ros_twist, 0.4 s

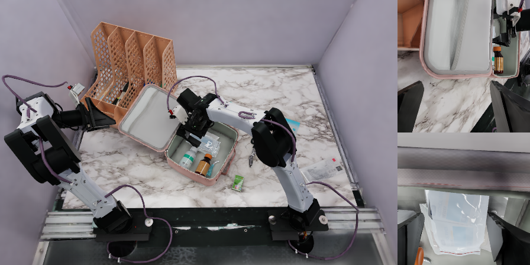R 328 42 33, 11 25 -96, 90 -43 -1, 71. L 326 367 165, 46 -78 -42, -28 -58 77, 79. Camera -114 44 854, 49 -1 -87, -1 -100 0

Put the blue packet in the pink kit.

right_twist: {linear: {x: 0.000, y: 0.001, z: 0.000}, angular: {x: 0.00, y: 0.00, z: -0.02}}
right_gripper: {position: 0.070}
left_twist: {linear: {x: 0.000, y: 0.000, z: 0.000}, angular: {x: 0.00, y: 0.00, z: 0.00}}
left_gripper: {position: 0.078}
